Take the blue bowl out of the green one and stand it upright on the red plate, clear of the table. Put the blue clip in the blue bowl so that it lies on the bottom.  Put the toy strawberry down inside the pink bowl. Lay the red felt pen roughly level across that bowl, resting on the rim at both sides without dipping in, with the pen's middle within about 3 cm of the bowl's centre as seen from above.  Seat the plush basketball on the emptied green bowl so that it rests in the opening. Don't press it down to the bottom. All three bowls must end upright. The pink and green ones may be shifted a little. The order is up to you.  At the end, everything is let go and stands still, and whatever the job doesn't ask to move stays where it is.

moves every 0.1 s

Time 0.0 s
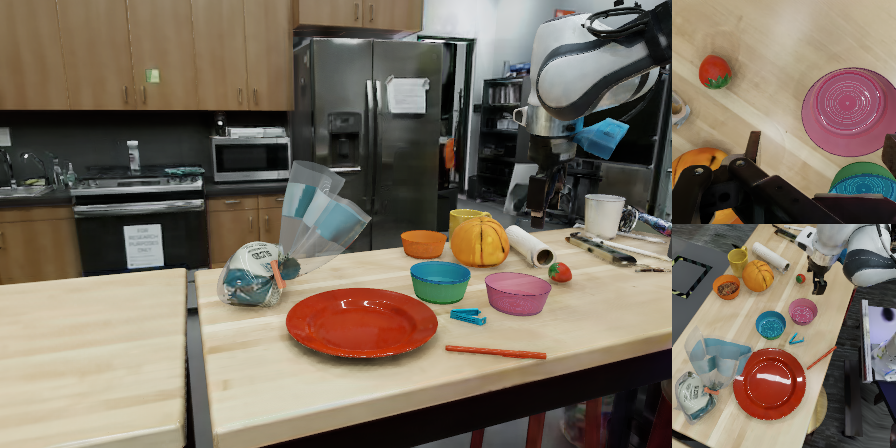C514 R597553455510598518438520424087e639472334

R506498507499502501482
R513496513498504502482
R521503523496506503486
R527511530495507504500
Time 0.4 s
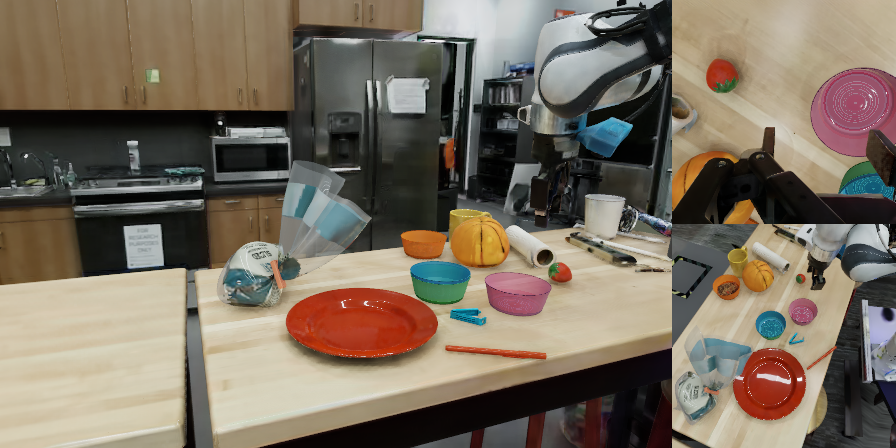C514 R600553457509598517435519426069e638471336

R529520534494507504500
R521517529496504503500
R520520530496504503500
R519522531496505504500
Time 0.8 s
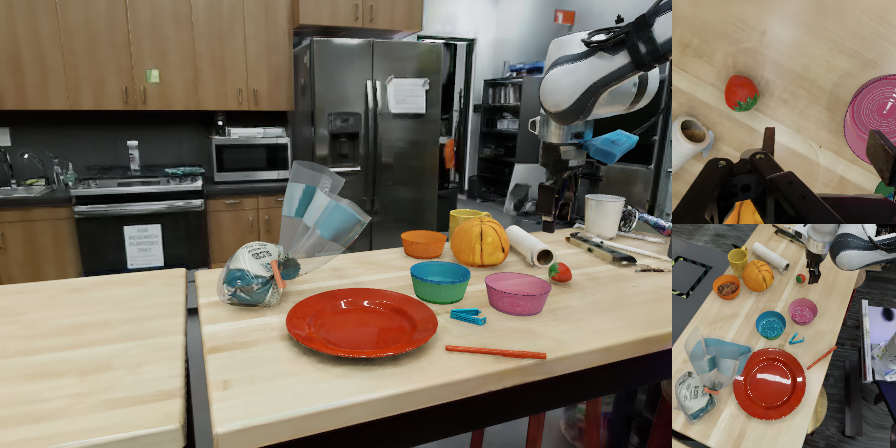C514 R608559465508599512430514430069e635469344

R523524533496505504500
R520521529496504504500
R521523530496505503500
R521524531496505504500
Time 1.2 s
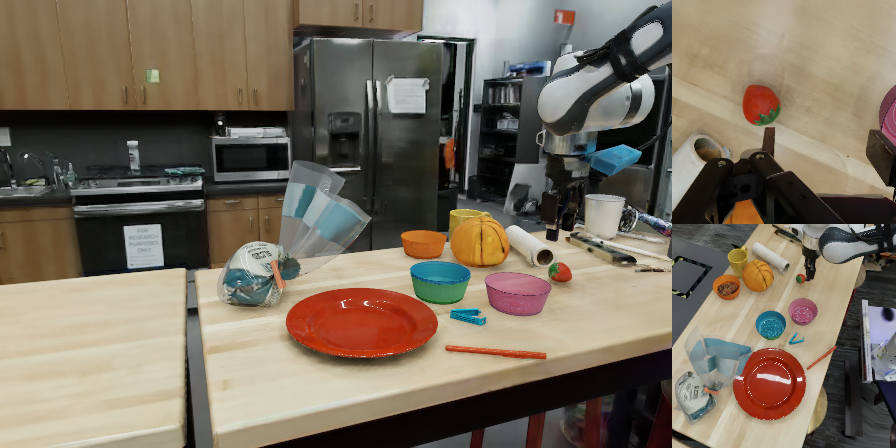C514 R614566472505600507425508434069e632468353

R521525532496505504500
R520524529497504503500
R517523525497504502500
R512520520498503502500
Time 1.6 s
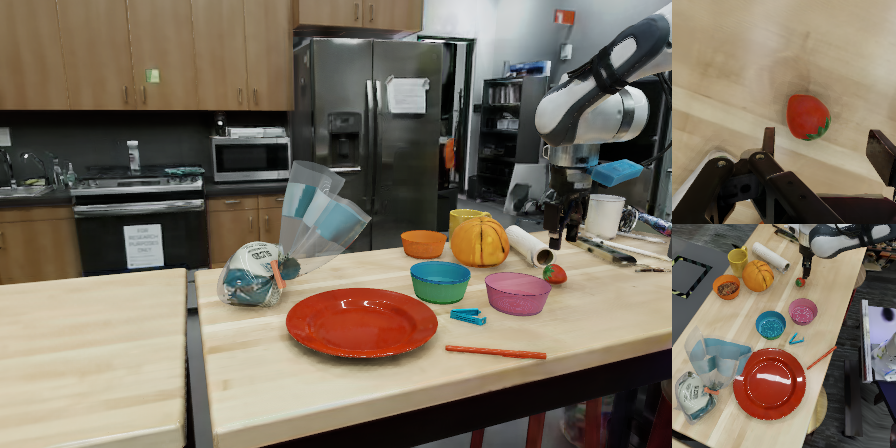C514 R619573478503600503422504438069e628467363

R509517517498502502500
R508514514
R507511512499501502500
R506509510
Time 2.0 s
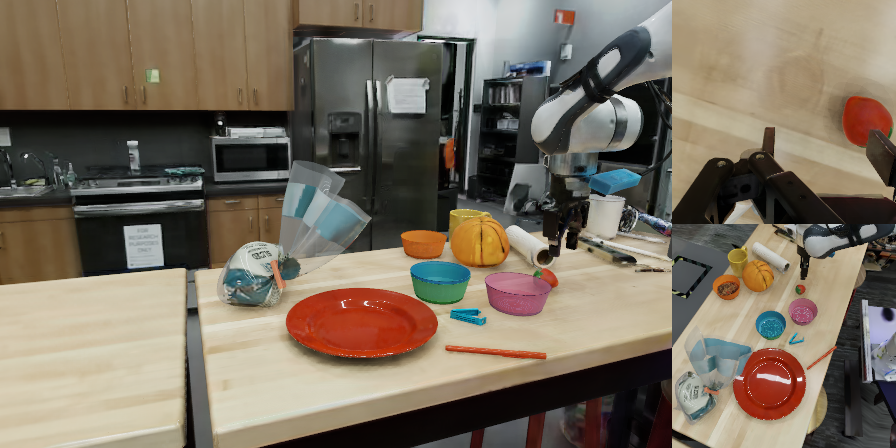C514 R621578481502600501420502440069e626468369

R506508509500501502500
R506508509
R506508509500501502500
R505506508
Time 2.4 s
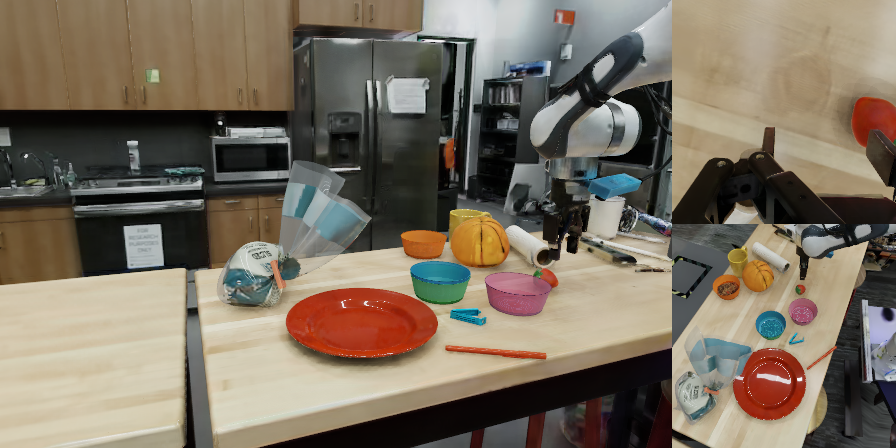C514 R622580482501600500419501441069e625468371

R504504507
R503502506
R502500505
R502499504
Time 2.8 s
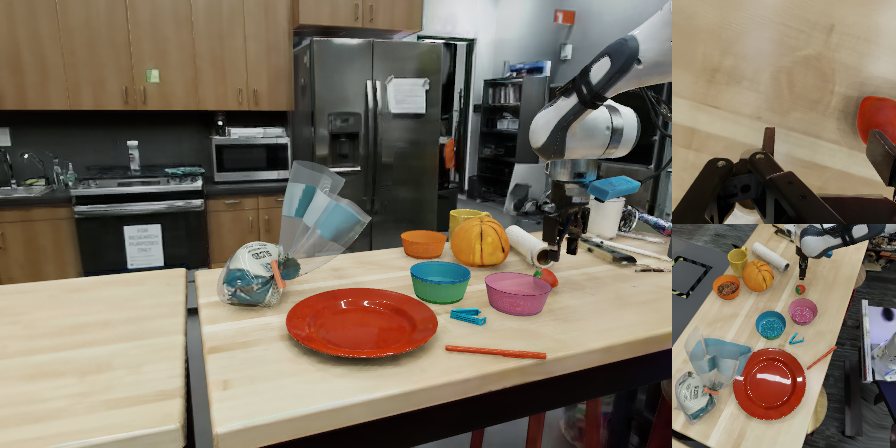C514 R622581483501600500419500441069e624468372

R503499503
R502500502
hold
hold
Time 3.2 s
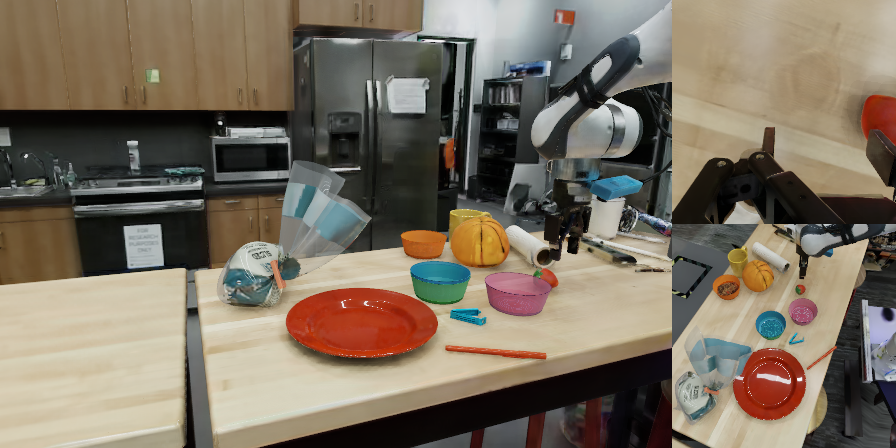C514 R623581484500600500419500441069e624469373

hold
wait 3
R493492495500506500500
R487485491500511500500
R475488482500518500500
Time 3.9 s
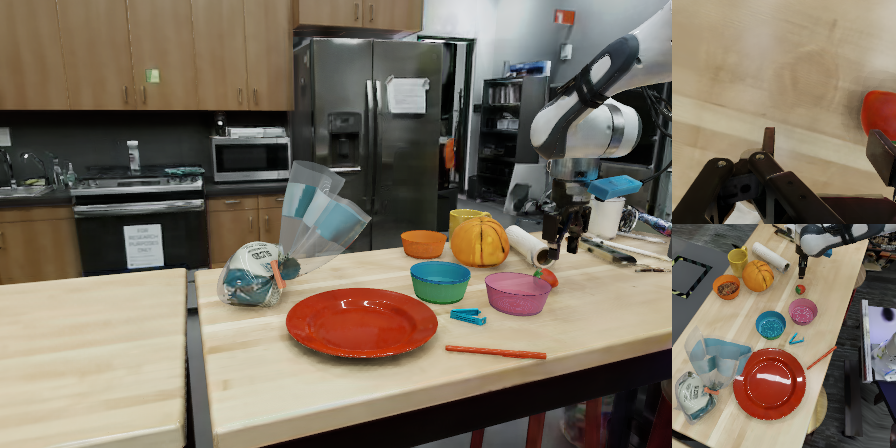C514 R622580484500600501416500445069e624468372

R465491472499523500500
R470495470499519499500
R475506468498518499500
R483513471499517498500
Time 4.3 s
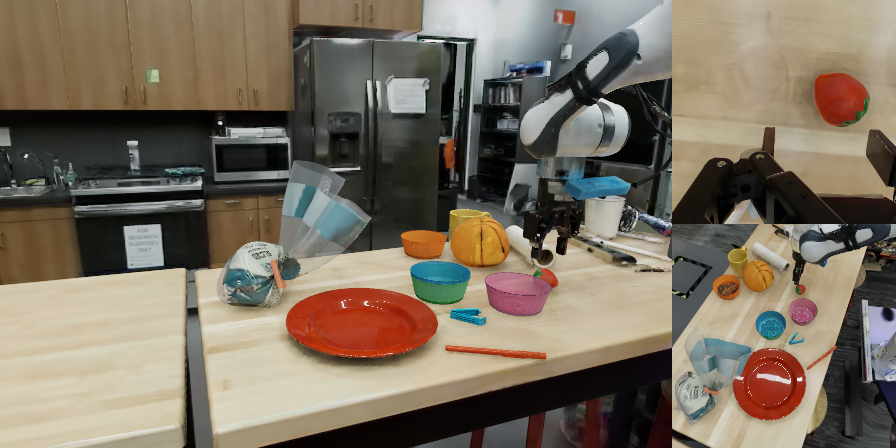C514 R613580480499600500408499461069e624468369

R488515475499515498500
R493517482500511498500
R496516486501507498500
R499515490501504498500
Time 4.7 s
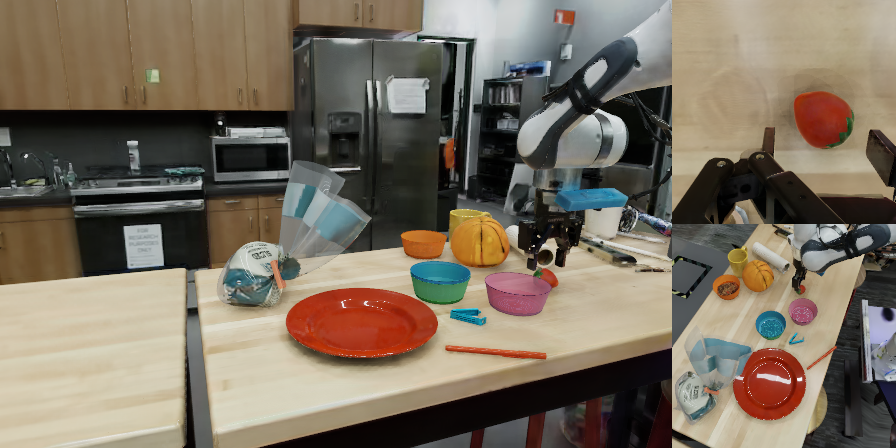C514 R610585476499600499405499470069e624468369

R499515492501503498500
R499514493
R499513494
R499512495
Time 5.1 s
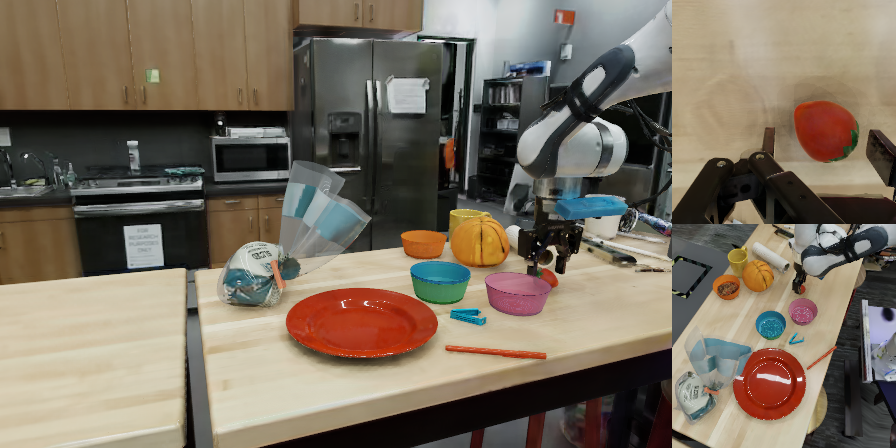C514 R610588475499600500404499471069e624468370

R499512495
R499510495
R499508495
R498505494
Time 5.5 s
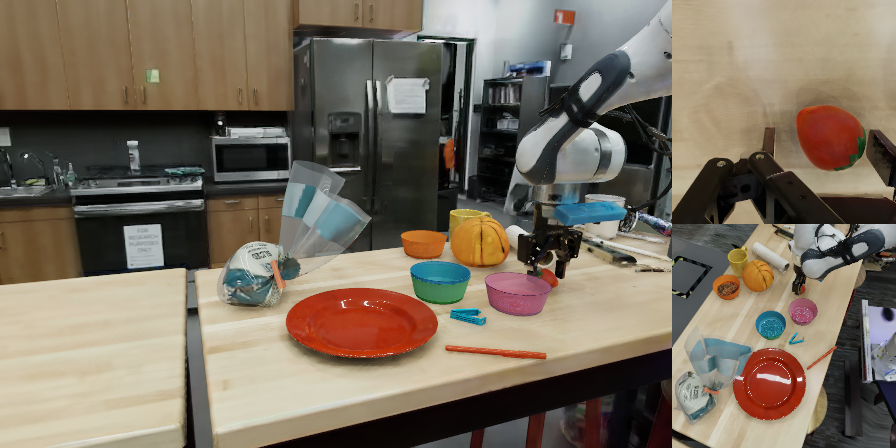C514 R611591476500600500404500471069e623468371

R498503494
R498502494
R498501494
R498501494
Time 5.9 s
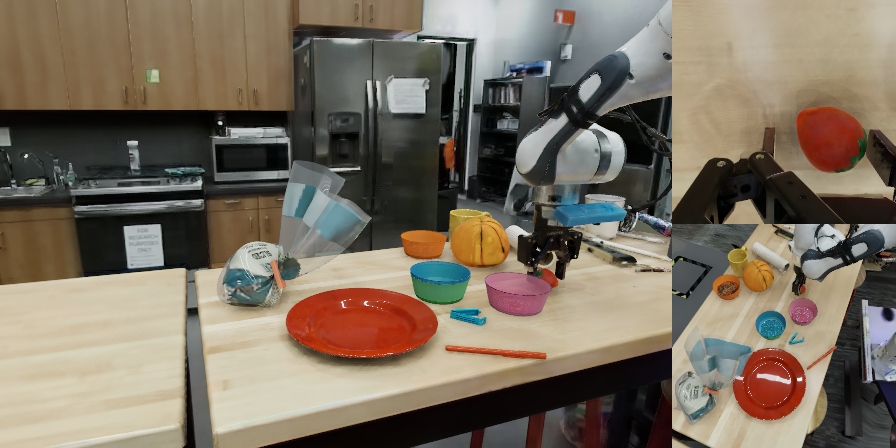C514 R611591475500600500404500471069e623468372

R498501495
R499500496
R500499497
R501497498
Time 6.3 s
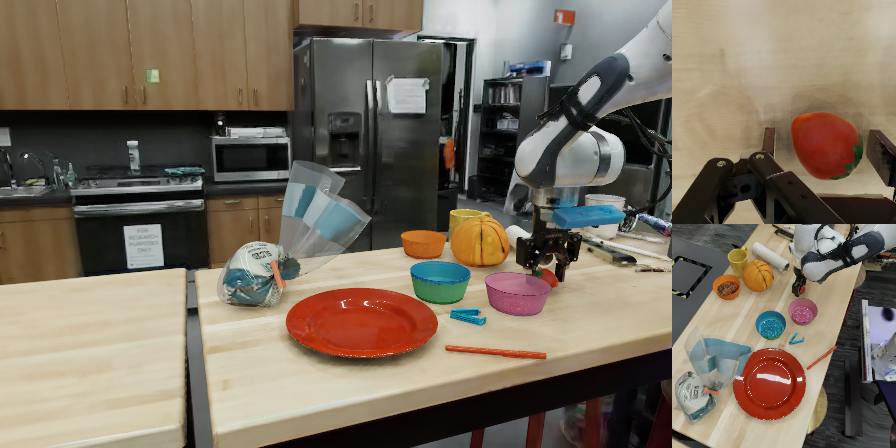C514 R610592475500600500404500473069e623468371

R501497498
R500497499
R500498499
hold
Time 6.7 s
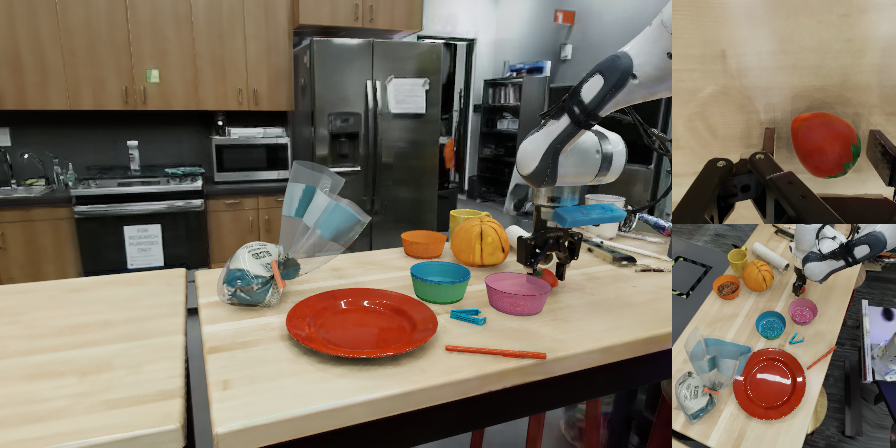C514 R610591474500600501404500473069e623468370

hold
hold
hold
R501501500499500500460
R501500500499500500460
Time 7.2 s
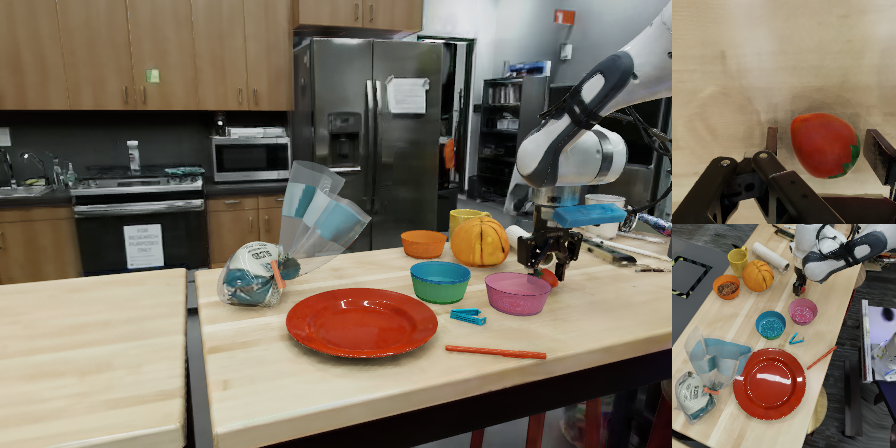C514 R610591474500600501404500473060e623468370

R501500500499500500460
R501501500499500500460
R501501500499500500460
R501500500499500500460
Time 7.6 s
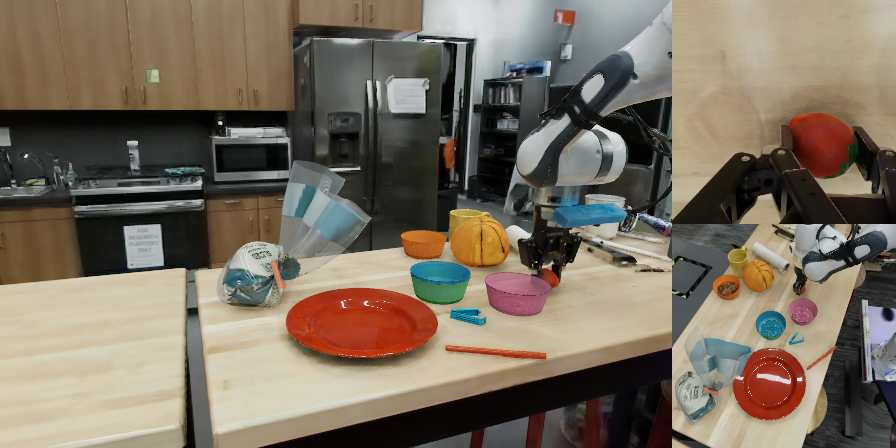C514 R610591474500600501404500473047e623468370

R500487500499500500460
R500473499
R493458493
R486447486
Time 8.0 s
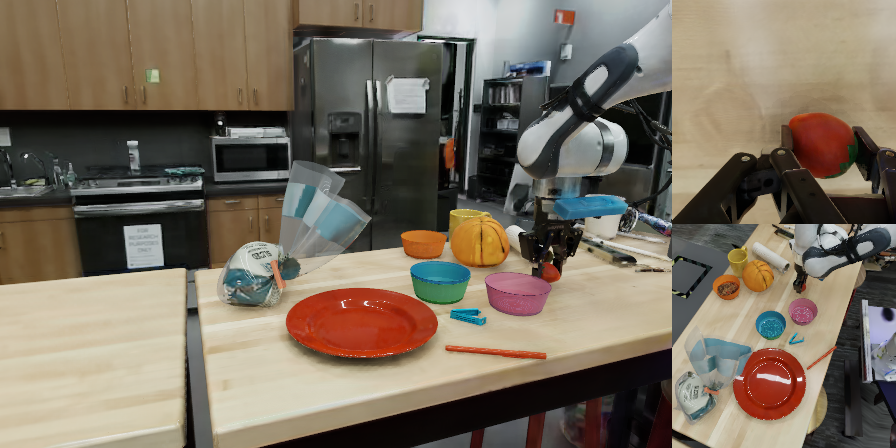C514 R610586474500600499404500472047e625468367

R476451476
R469461469
R469472466
R468484463
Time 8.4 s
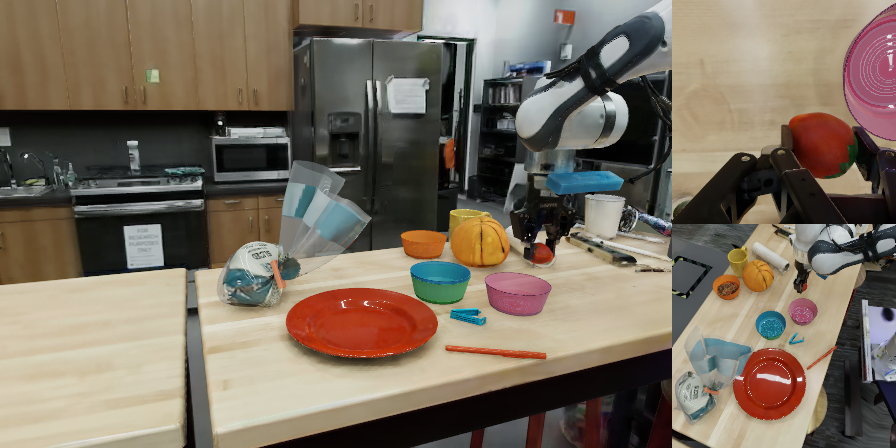C514 R601574467500600499404500472047e628467358

R468492461
R469496461
R469502461
R469507461
